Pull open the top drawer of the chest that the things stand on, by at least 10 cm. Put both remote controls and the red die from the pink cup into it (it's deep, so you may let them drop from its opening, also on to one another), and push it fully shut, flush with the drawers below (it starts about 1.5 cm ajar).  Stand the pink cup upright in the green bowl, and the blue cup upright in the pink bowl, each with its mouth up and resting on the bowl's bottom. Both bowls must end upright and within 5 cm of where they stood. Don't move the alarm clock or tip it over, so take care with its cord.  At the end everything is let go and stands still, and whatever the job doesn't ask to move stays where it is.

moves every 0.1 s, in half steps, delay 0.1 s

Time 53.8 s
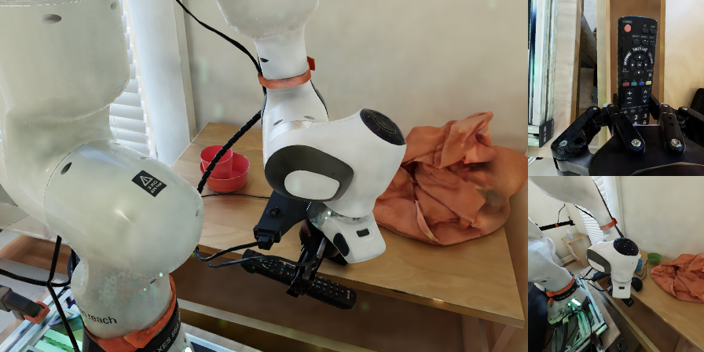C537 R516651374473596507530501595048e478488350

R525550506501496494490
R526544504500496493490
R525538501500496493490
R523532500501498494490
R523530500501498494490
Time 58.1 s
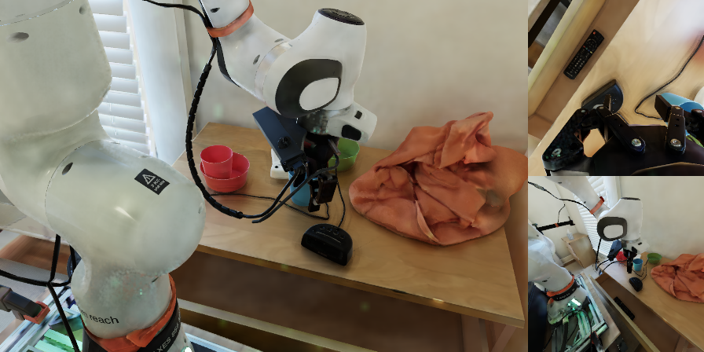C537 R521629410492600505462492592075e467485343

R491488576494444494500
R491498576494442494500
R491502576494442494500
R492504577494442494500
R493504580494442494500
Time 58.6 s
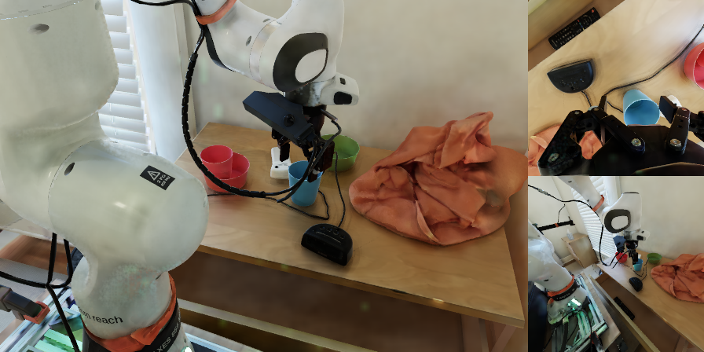C537 R518626426496600505433493574080e468486349

R495504581495442492500
R495504581495442492500
R497504582495442492500
R497504582495442492500
R497504582495442492500
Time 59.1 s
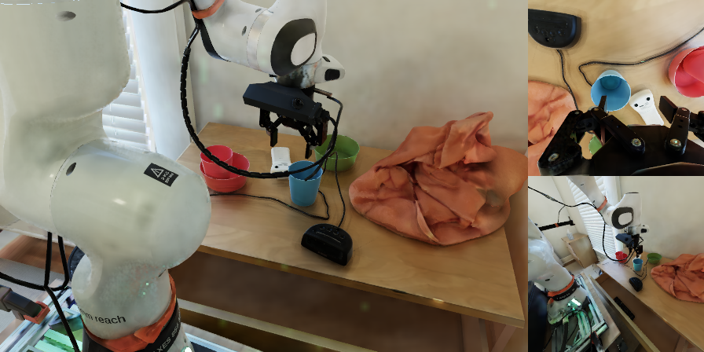C537 R515625443499600507411496545080e470488358

R497504582495442492500
R496510584495444492500
R498516581495448492500
R501516557493462496500
R502526546493472496500
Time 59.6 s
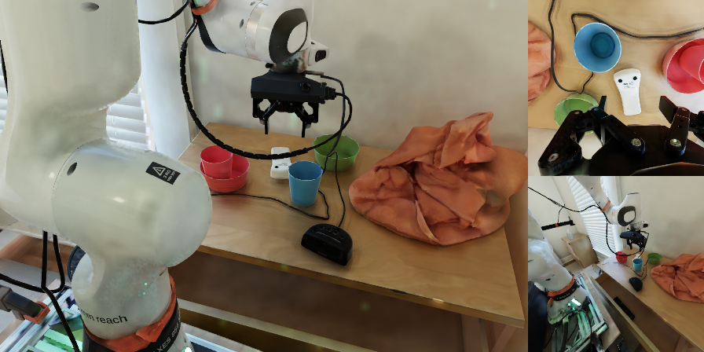C537 R513625460501600509401500514080e472492367

R504532535493478496500
R503532533493482496500
R504530528493484496500
R506528525495488497500
R507526519495492497500
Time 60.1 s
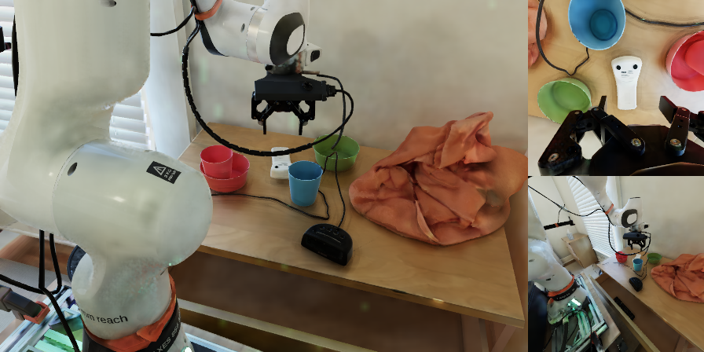C537 R512630467501600509400501502080e474496373

R508526514495494497500
R507524511495496497500
R505522510495496497500
R505522510496496495500
R506518509496496495500
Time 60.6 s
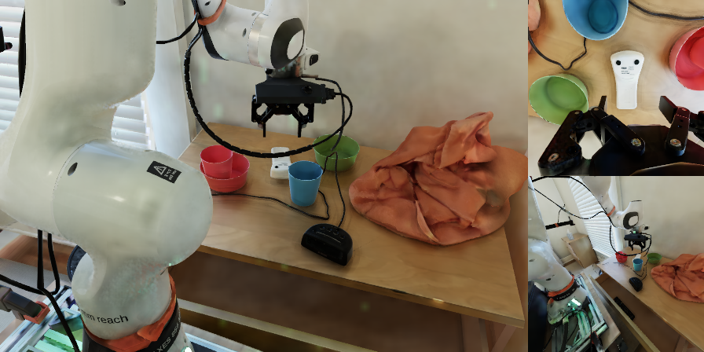C537 R512633470500600508400500500080e475498377

R509514505498496496500
R511510502
R510508499
R508506498
R508506498
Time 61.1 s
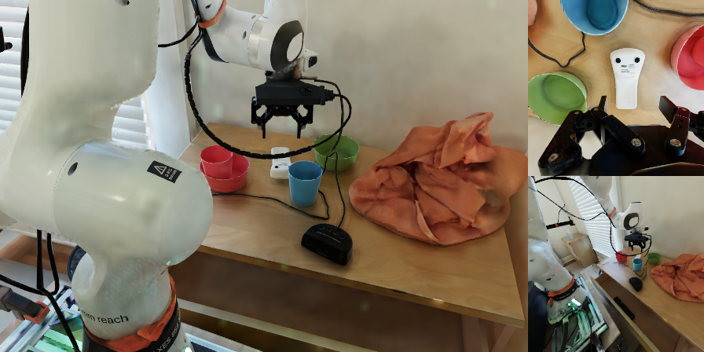C537 R511635471500600508400500500080e476499379

R508504498
R508504498
R505502499
R505502499
R504500498
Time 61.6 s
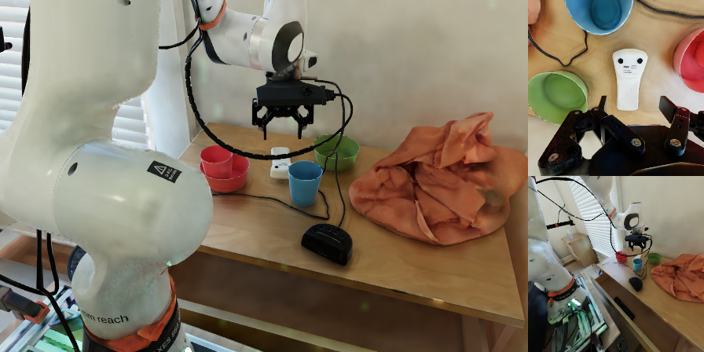C537 R512635471502600507400502498080e476500379

hold
hold
hold
hold
hold
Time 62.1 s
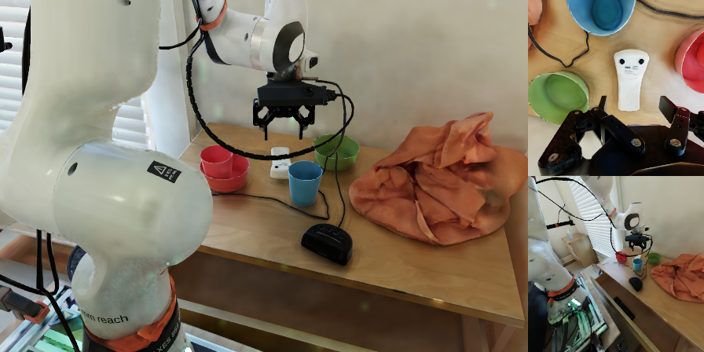C537 R513635471502600507400502498080e476500379

R497518501
R495538501500496500500
R495560501
R493576500498494499500
R492576502500494500500
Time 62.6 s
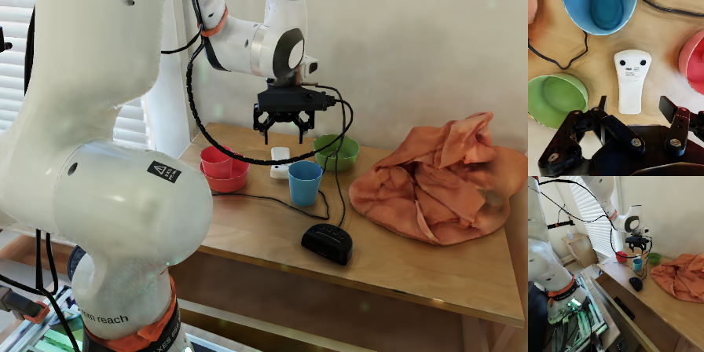C537 R513640471502600507400502498080e477502382

R492572505500494500500
R494564506
R496556507
R496538507
R496520507
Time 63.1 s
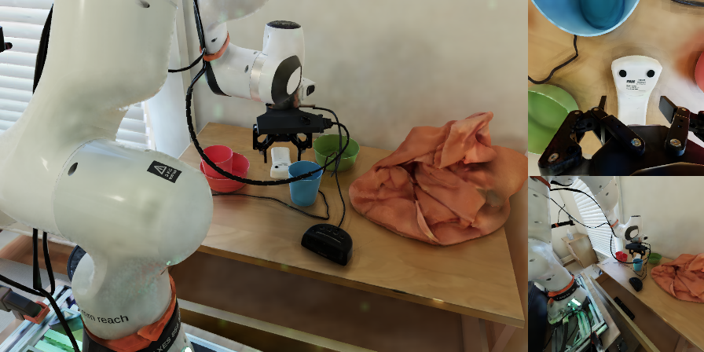C537 R512653470502600506400502498080e479507388

R496508507
R496500507
R496498507500494500460
R495500504500494500460
R495500501500496500460
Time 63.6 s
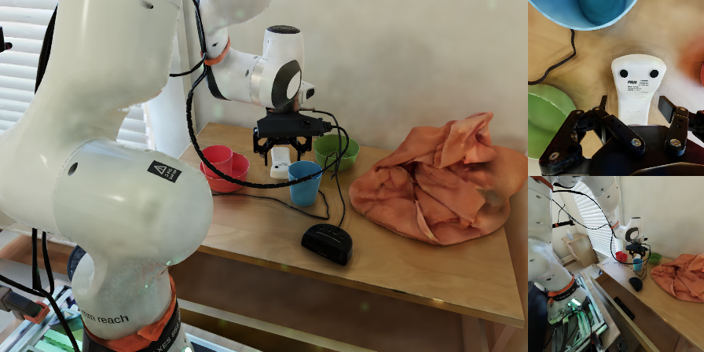C537 R512654471502600507400503497073e480509389

R498502499499498502460
R501502498499500502460
R501502498499500502460
R501502498499500502460
R501502498499500502460
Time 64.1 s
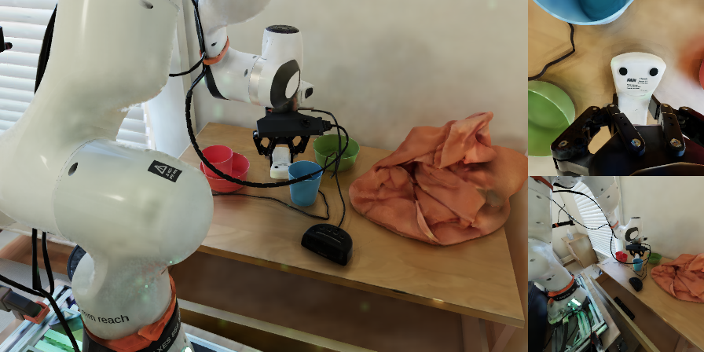C537 R512654471502600507400503495048e480509389

hold
hold
hold
hold
R499484497
R499466497
